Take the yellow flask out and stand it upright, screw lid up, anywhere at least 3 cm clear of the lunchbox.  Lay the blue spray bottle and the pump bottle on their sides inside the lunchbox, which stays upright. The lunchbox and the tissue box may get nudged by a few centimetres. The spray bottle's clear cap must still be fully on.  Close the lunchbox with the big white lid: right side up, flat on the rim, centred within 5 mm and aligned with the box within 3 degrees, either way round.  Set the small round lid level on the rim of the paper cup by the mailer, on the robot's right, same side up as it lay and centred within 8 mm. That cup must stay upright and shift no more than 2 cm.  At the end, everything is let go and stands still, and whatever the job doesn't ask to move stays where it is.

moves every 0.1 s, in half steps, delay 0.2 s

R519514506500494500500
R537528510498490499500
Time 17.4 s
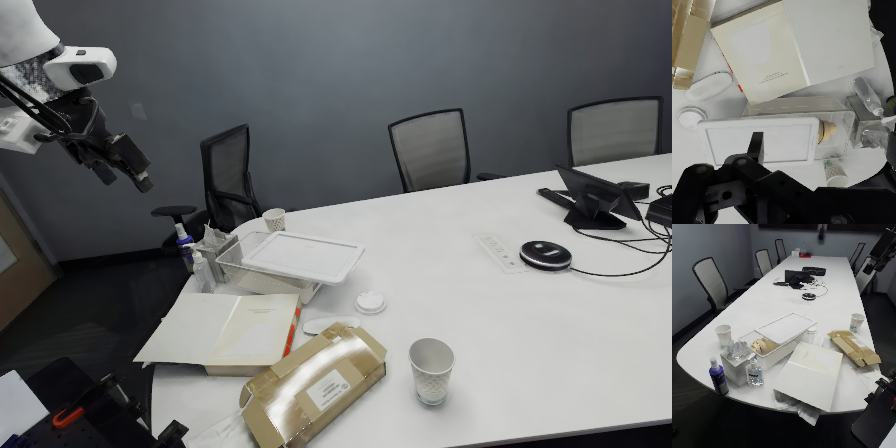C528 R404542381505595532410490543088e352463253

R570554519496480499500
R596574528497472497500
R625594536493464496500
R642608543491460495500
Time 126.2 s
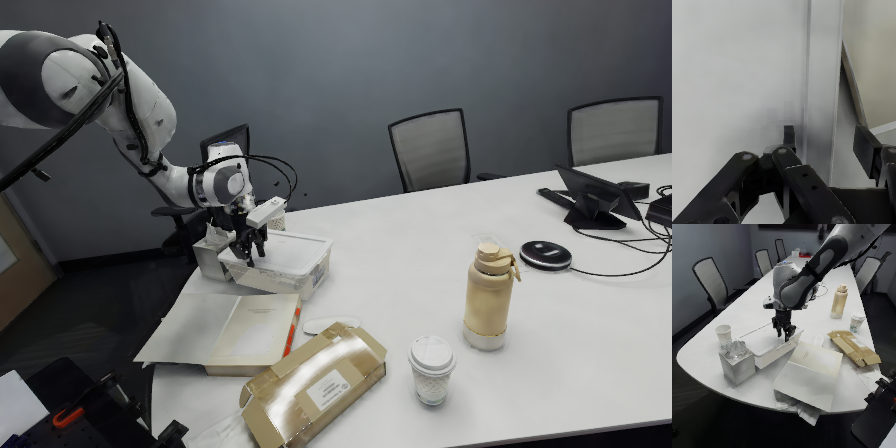C528 R423629452502600499455500411048e398494359

R465350442501498503517
R467376442501498503517
R472400446501498503508
R476422452501498503511
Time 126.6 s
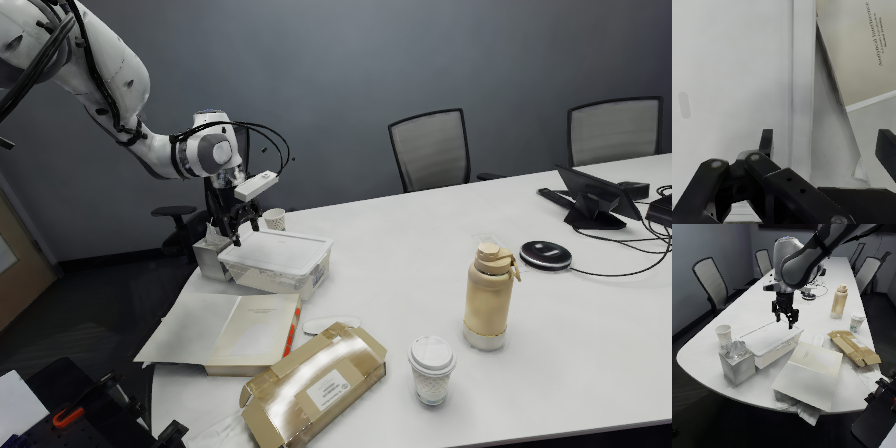C528 R420609449502600500455501411076e394482352

R480436459
R486452468
R488462473
R491470478
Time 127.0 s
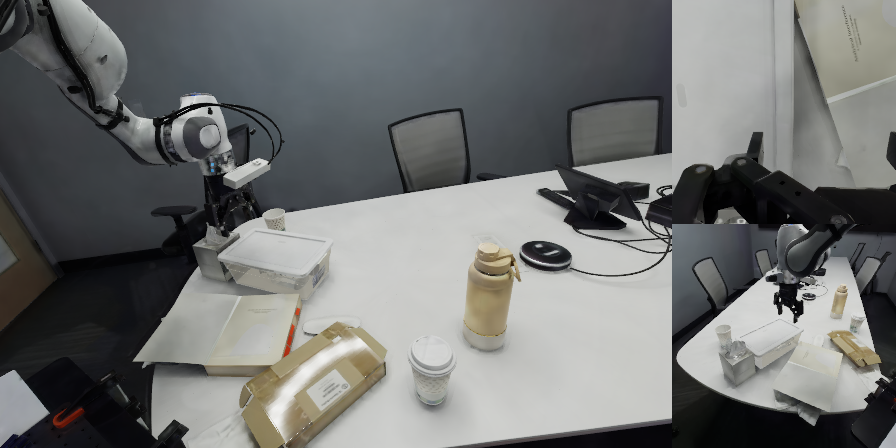C528 R418600445502600499455500411088e392475347

R491472482
R491472484
R491472484
R492474485
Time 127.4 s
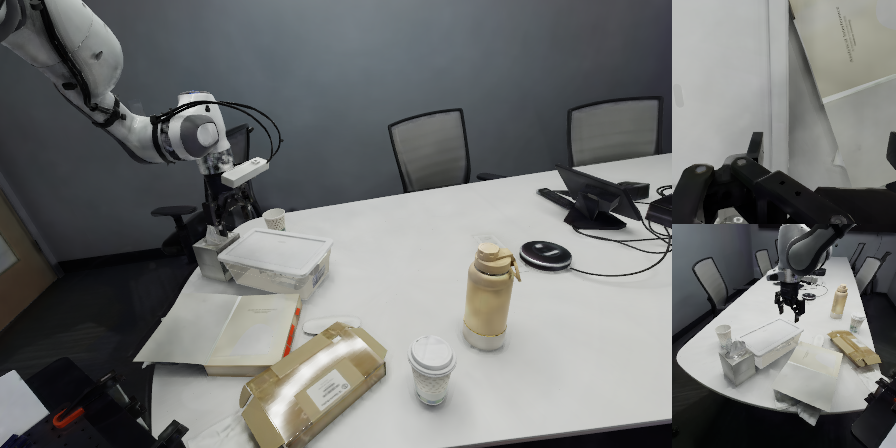C528 R418600444502600499455500411088e392474345

R496480488
R498490493
hold
R499504502
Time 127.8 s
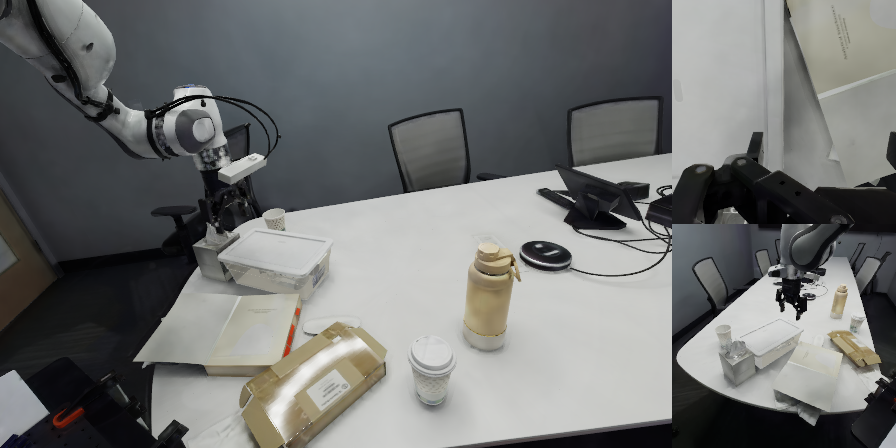C528 R417596442501600500455501411088e391471343

R501506504
R503506505
R502504507
R502504507
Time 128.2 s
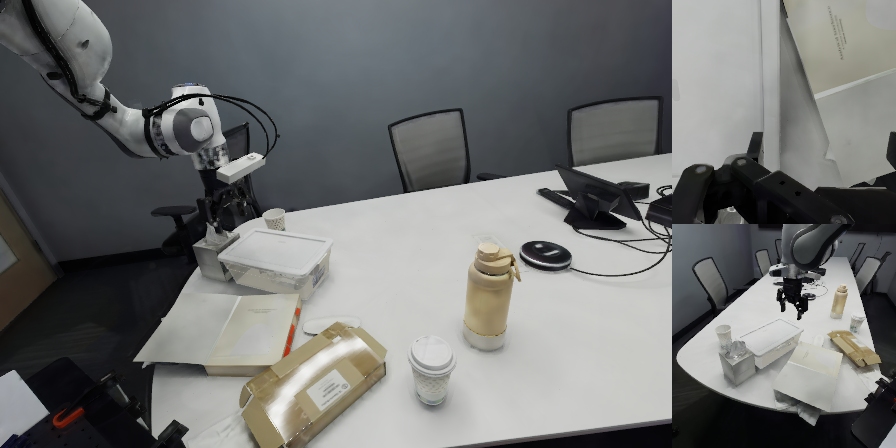C528 R417596442501600500456500410088e391471342

R502504507
R502504507
R502504507
R502504507
R502504507
R502502507
R502502507
R503500505
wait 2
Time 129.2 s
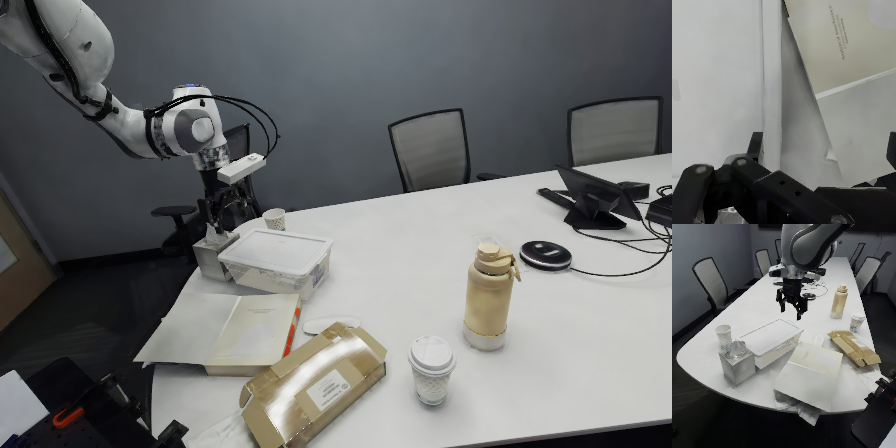C528 R417596442501600500455500410088e391471342

hold
hold
hold
hold
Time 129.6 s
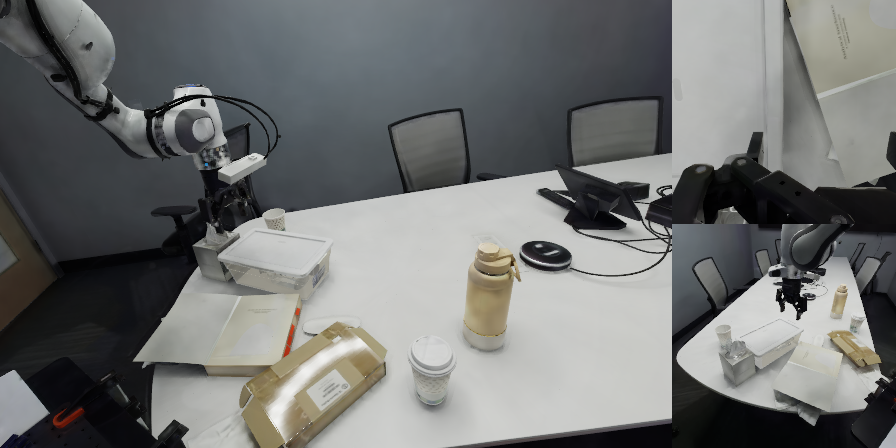C528 R417596443501600500455501410088e391471342

hold
hold
hold
hold
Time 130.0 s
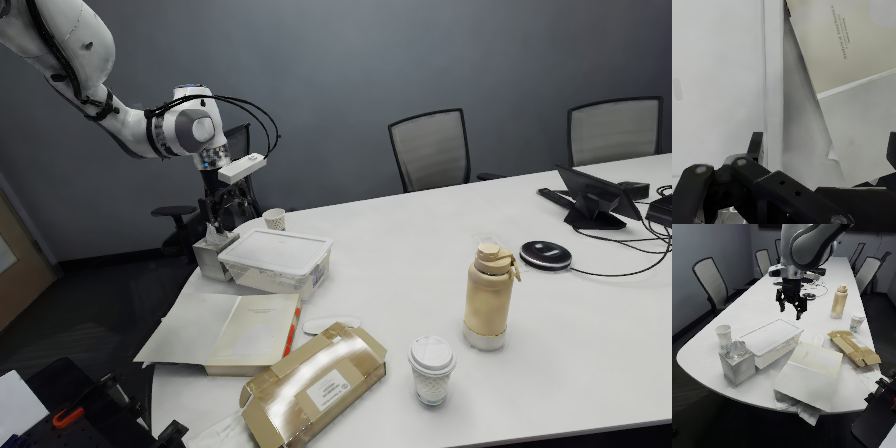C528 R417596443501600500455501410088e391471342

hold
hold
hold
hold
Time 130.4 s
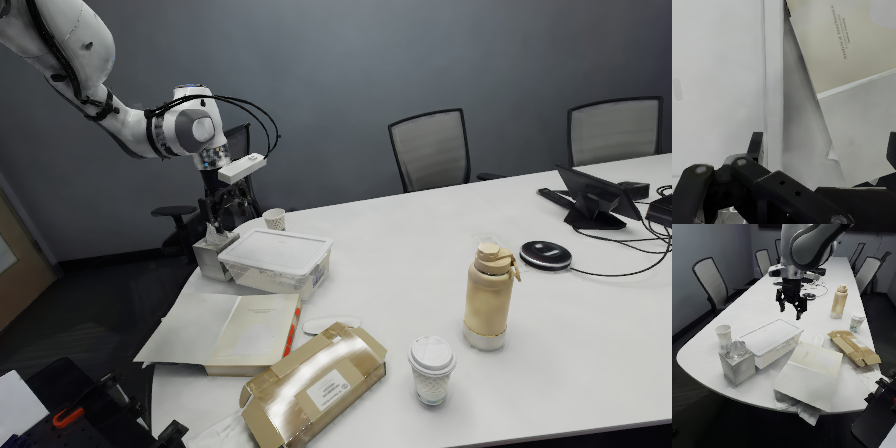C528 R417596443501600500455501410088e391471342

hold
hold
hold
hold
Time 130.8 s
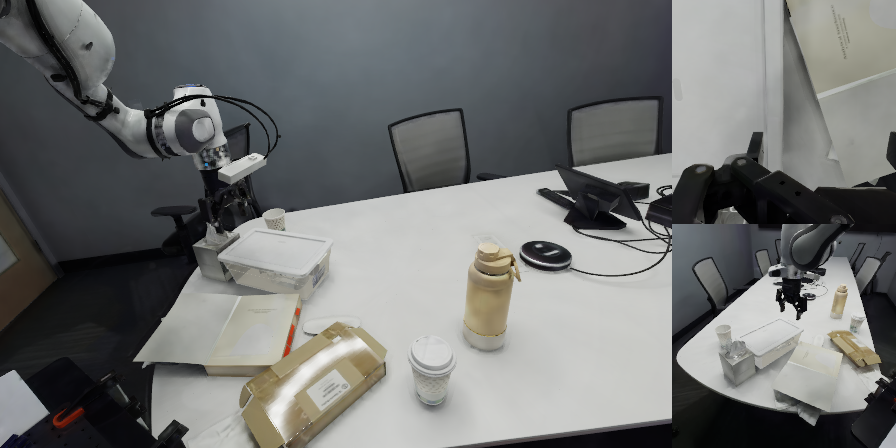C528 R417596443501600500455501410088e391471342

done
